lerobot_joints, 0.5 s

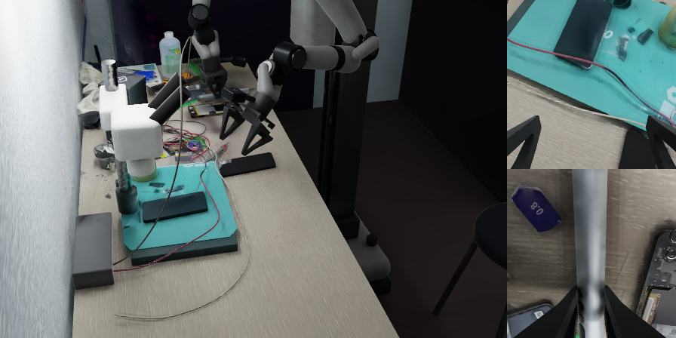R joints -51 30 -98 -83 -57 -27 -43, 307 -97 20, -13 -3 -99, -13 99 -1, 21. L joints 39 13 39 -141 21 61 -7, 370 418 131, 66 26 -71, 37 -93 0, 89. Torso joints 704. Base. Camera 643 1610 830, -22 -82 -53, -97 26 0
{"right_j1.pos": -50.8, "right_j2.pos": 30.1, "right_j3.pos": -97.8, "right_j4.pos": -83.4, "right_j5.pos": -57.3, "right_j6.pos": -27.0, "right_j7.pos": -43.1, "right_grip.pos": 23, "left_j1.pos": 39.1, "left_j2.pos": 12.8, "left_j3.pos": 39.4, "left_j4.pos": -140.9, "left_j5.pos": 21.4, "left_j6.pos": 60.8, "left_j7.pos": -6.7, "left_grip.pos": 99, "t1.pos": 703.7, "forward.pos": 0.0, "left.pos": 0.0, "turn_left.pos": 0.0}

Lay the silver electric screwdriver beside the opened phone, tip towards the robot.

{"right_j1.pos": -50.4, "right_j2.pos": 29.8, "right_j3.pos": -97.8, "right_j4.pos": -83.1, "right_j5.pos": -57.7, "right_j6.pos": -27.4, "right_j7.pos": -42.8, "right_grip.pos": 0, "left_j1.pos": 39.1, "left_j2.pos": 12.8, "left_j3.pos": 39.4, "left_j4.pos": -140.9, "left_j5.pos": 21.4, "left_j6.pos": 60.8, "left_j7.pos": -6.7, "left_grip.pos": 99, "t1.pos": 703.7, "forward.pos": 0.0, "left.pos": 0.0, "turn_left.pos": 0.0}
